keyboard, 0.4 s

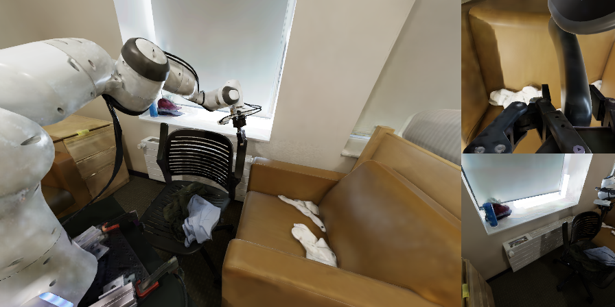R 100 376 767, 25 93 -27, 25 21 94, 44. Camera 458, 4 48 87, 100 -7 0

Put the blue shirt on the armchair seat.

> a20 r58 w2 i12 q1 l2 z44
